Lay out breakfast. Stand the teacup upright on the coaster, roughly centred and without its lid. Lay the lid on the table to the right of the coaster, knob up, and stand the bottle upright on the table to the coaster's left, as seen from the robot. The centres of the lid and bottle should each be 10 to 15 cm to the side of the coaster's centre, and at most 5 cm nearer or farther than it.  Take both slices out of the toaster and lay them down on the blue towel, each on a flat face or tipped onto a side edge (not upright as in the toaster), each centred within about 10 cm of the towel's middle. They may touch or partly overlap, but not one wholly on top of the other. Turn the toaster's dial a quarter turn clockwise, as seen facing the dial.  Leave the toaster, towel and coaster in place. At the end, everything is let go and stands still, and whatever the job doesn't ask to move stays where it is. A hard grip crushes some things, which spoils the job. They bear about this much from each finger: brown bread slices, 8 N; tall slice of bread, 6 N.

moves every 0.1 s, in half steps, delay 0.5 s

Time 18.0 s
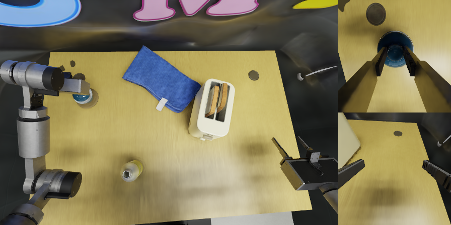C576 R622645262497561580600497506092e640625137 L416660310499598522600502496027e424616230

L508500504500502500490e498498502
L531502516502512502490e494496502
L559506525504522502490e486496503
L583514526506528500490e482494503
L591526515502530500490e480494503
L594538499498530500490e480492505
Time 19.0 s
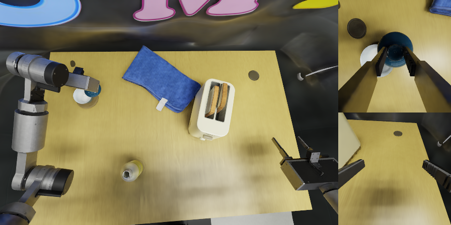C576 R622645262497561580600497506092e640625137 L433662315505597524597501476027e419612233

hold
hold
hold
hold
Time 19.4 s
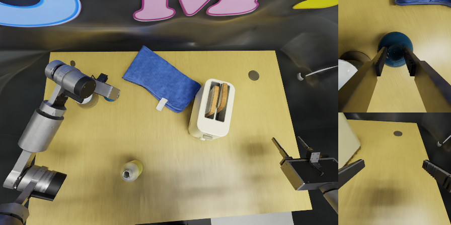C576 R622645262497561580600497506092e640625137 L447670312509598519592499461027e417611234

L500510500
L500520502
L500524502
L500522500
L500514498
L500512500
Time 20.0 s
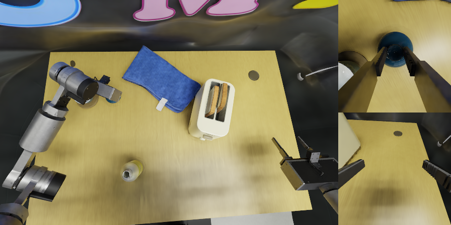C576 R622645262497561580600497506092e640625137 L447670312509598520592499461027e416612234

L500516500
L500512500
L500510500
L500512500
